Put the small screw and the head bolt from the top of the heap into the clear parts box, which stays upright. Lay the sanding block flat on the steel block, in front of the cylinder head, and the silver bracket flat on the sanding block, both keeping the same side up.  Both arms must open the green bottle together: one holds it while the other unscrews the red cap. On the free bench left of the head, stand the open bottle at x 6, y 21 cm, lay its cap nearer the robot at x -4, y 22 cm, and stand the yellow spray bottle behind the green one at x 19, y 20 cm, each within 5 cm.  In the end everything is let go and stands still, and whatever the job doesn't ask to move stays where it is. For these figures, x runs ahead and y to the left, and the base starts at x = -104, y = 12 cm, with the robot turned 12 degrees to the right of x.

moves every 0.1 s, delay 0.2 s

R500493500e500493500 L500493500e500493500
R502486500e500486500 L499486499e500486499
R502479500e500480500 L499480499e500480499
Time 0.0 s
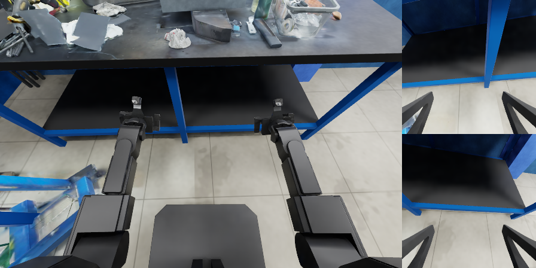C560 R569632347507556583599484502099e577604230 L435628348491553584599516501099e430604230

R501474500e500474500 L499474500e500474500
R501469500e500470500 L499469500e500470500
R501465500e500466500 L499466499e500466499
R501462501e500462500 L499462500e500462499
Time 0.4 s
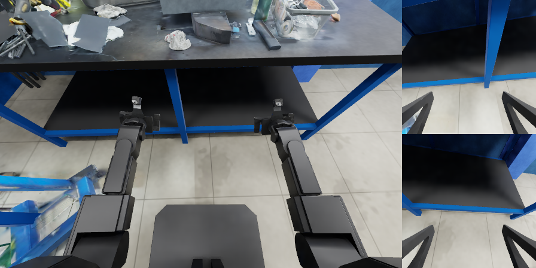C560 R570634350507556583599484502099e578606233 L436630351491553584599516501099e431606234

R500459501e499458500 L499458501e500458499
R502458501e499454500 L498457501e500454499
R501458502e499450500 L498457501e501450499
R501458502e497447500 L499457502e502447499
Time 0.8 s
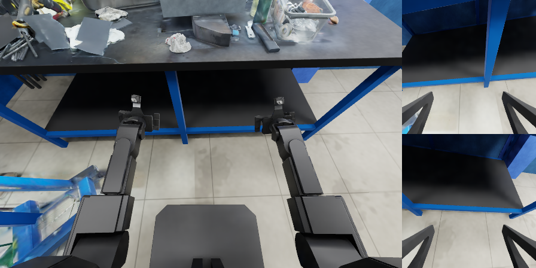C560 R574631348508557582599484502099e581605232 L440627350491554584599515501099e434605233

R500458501e496443499 L499457502e503443499
R501458501e495440499 L499456502e504439499
R501458502e494436499 L498455503e505436499
R501465501e493439498 L499462503e507439499
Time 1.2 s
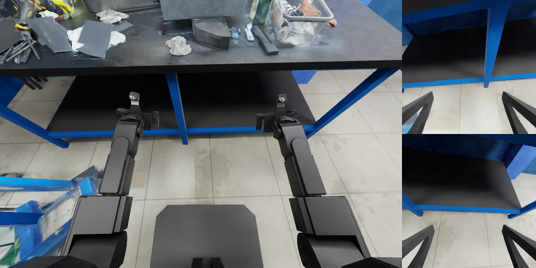C560 R575629346509557582599484500099e582607230 L441626349492554584599515500099e432608233

R500464502e492436499 L499462502e508435498
R500469502e491439499 L499468501e508439497
R500472502e491442498 L499471502e508442497
R501469502e491438498 L499469501e508438497
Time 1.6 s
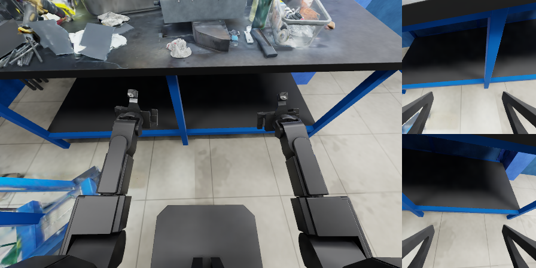C560 R572627347508557582599484502099e582607231 L437624349490554584599516501099e430607232

R501472501e491441498 L499472500e508441497
R501468502e491437498 L499468501e508437497
R501472501e491440498 L499471501e508440497
R501467502e491436498 L499467501e508436497
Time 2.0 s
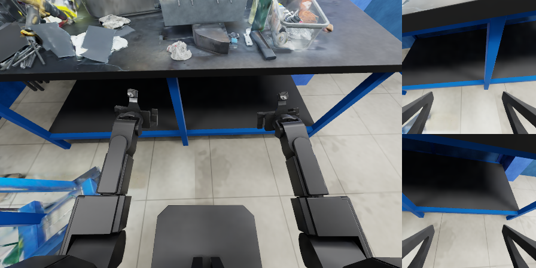C560 R573625346508556582599484501099e582605230 L438621348491553584599516501099e430605232

R501471501e491439498 L499470501e508439497
R500473502e491442498 L499473501e508442497
R501469502e491438498 L499469501e508438497
R501472501e491441498 L499473500e508441497
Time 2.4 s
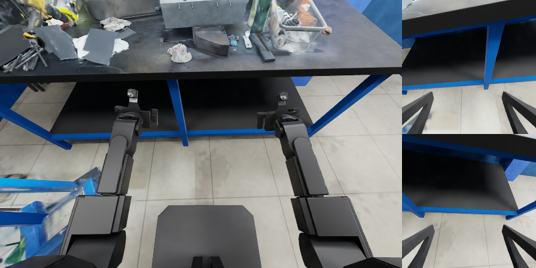C560 R573626347508556582599484501099e582606231 L439622349491553584599516501099e431606232

R501470502e491438498 L499470501e508438497
R501473501e491441498 L499473501e508441497
R501475502e491444498 L499476501e508444497
R501479501e491447498 L499479500e508447497
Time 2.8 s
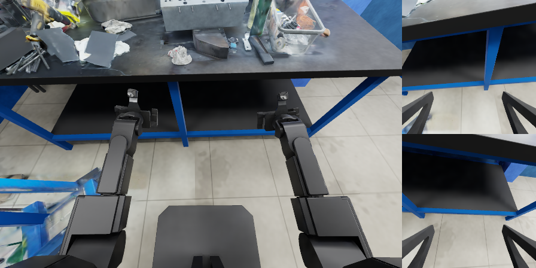C560 R571626347508556582599484501099e580606231 L437622350491553584599516501099e429606233

R501482500e491450498 L498483500e508450497
R501483500e491453499 L499484499e508453497
R501483500e492456499 L499484499e508456497
R500484500e492459499 L499483499e507459498
